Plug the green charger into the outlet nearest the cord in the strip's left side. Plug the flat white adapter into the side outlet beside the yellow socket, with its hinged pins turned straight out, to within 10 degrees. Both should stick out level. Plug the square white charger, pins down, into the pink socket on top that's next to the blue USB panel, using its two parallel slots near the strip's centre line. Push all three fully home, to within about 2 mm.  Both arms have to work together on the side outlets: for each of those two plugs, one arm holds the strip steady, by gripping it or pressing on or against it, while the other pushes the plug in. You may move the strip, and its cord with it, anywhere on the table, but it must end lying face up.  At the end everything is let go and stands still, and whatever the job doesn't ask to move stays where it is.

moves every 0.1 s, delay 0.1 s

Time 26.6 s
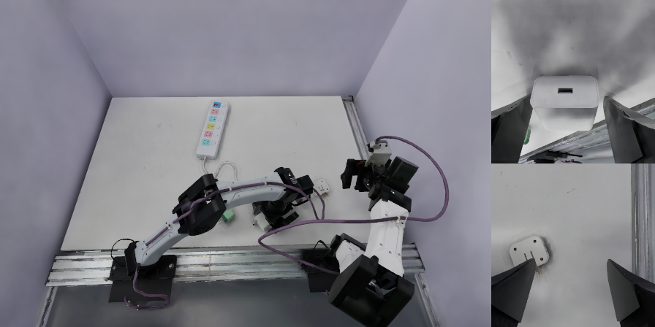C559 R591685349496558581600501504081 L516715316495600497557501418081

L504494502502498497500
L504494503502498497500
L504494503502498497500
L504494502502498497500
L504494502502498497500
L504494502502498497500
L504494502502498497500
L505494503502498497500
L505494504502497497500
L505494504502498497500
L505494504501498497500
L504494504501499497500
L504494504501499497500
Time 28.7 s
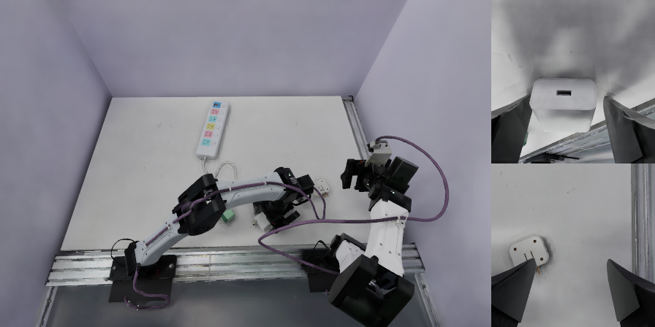C559 R591685349496558581600501504081 L517715316497600498559500419081

L501494503
L501494502
L500495502
L500495502
L500495502
L499494502
L499494501
L499495501
L499495501
L499495502
L499495501
L499495501
L499494501
L499494502
L498494502
L498494502
L499494502
L498494502
L498494502
L498494502
L498494501
L498494501
L499495501
L499495500
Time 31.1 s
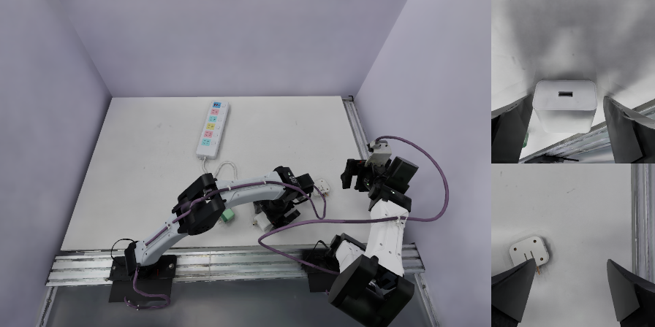C559 R591685349496558581600501504081 L517715317498600499559500419081

L499495500
L498495500
L499495500
L498496500
L499495500
L499495500
L498496500
L498495500
L499495500
L498496500
L498496500
L499495500
L498495500
L498496500
L498495500
L498496500
L498495500500500500460
L498495500500500500460
L498496500500500500460
L498496500500500500460
L498495500500500501460
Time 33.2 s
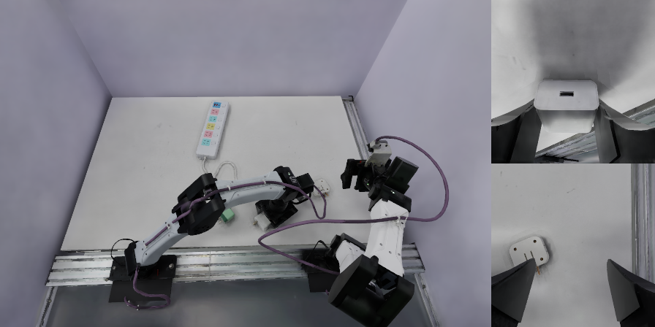C559 R591685349496558581600501504081 L517715317499600499559500419054

L498495500500500501460
L498495500
L499495500
L500496500
L500496500
L500496500
L500496501
R495503502493498501506 L502482506501499498490
R490507505487496502506 L504469512502499496490
R489506506486496502500 L504468512502499496490
R488504506486496501500 L506478523505497494490
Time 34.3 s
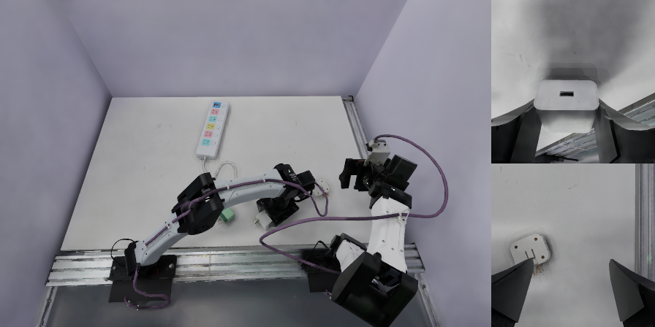C559 R589687350492565576600504507087 L520710320502600500560499420054

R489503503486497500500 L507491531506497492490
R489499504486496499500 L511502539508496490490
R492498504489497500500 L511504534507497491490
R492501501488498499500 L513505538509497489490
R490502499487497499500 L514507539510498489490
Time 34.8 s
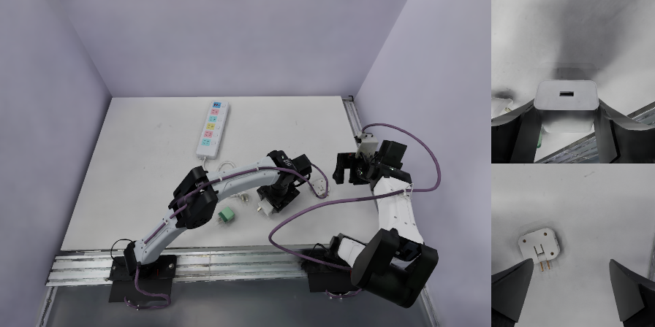C559 R586690351488576564599506511087 L522708331511599507566498425054

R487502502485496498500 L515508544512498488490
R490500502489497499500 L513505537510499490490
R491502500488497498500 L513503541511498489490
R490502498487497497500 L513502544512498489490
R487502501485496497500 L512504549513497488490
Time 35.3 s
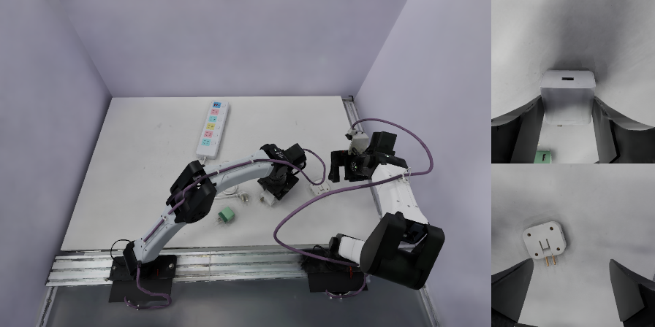C559 R582692352486585551598507516087 L525710343522596516570496428054

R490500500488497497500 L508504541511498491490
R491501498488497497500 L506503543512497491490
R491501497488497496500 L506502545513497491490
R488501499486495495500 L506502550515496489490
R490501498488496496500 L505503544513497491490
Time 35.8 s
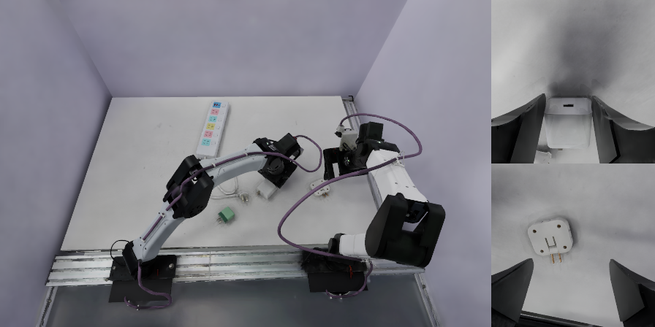C559 R578695354486592537597507522087 L527710357531591528573495432054

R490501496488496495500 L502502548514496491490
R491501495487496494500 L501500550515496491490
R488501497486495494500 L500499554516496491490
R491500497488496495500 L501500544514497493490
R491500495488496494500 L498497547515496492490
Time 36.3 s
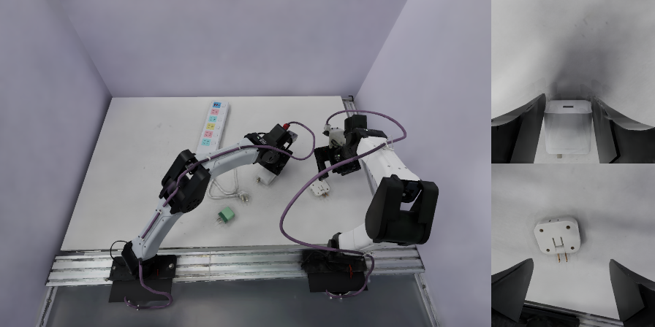C559 R574697354488597522596505528087 L525708374538582542578496438054

R491499493488495493500 L498497547516496492490
R488500495486494492500 L498495550517496491490
R491499494489495494500 L499495542515496493490
R493500493488495493500 L495491546516495492490
R493499492488495492500 L493490547517495492490
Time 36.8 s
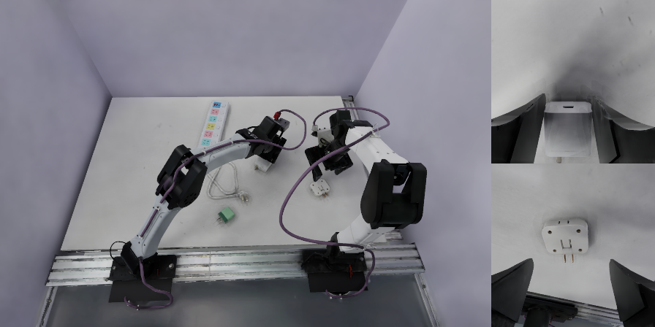C559 R570699354493599510594504534087 L522707388541573554582496443054

R490499494486493490500 L492489549518495491490
R491498494489494492500 L495489541515496493490
R496496492492497494500 L492486543516495493490
R501494491495500496500 L490484543518495492490
R502493493496500496500 L488483547519494491490
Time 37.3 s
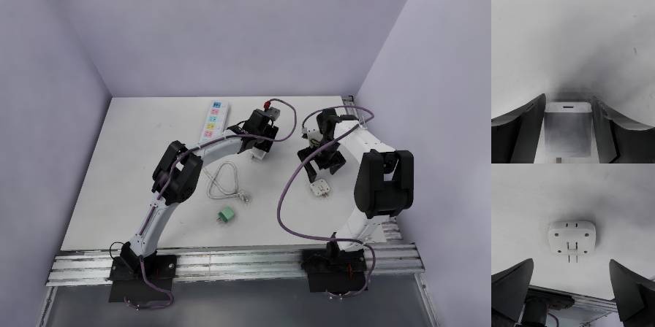C559 R567701354497600501592502540087 L518704399542564565585497448054

R501493495497500497500 L490487538516495493490
R501493495497500497500 L487480541518495493490
R501493496498500498500 L486478541519494493490
R500493496498500498500 L483477543520494492490
R500493496498500498500 L487480535517495494490
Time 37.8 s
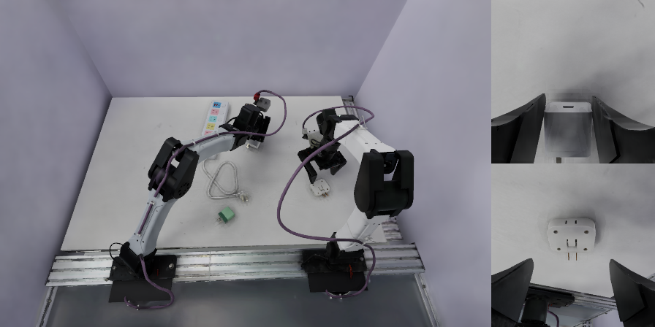C559 R567700354498600501592502540087 L511700411540552575589497454054

R500493496498500498500 L483477536518494494490
R500493496498500498500 L480476536519494494490
R500493496498500498500 L477475537520493493490
R500493496498500498500 L481478531518494494490
R500493496498500498500 L478475532519493494490
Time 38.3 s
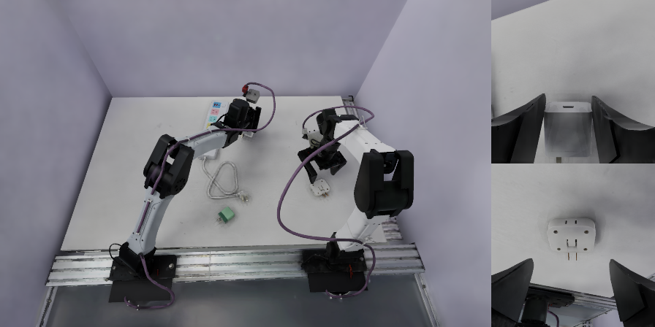C559 R567700354498600501592502540087 L502695422536539585592498462054

R500493496498500498500 L476473531520493494490
R500494496498500498500 L473471532521493494490
R500496497 L478475526518494495490
R500498497 L473472526519493495490
R499499498 L471472524520493496490
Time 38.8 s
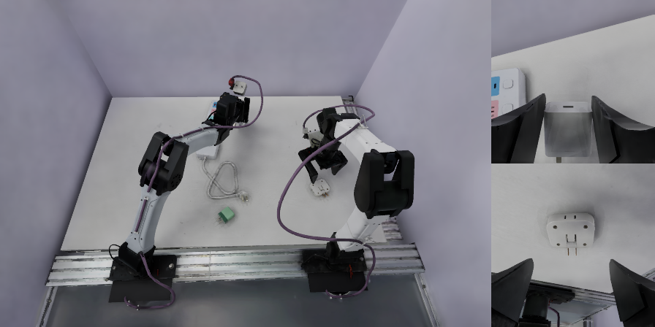C559 R568699353499600499592501539087 L492689431530525592595497469054

L468471524521492496490
L474474520518493496490
L471471520519493496490
L468472517520492496490
L466473516520492496490
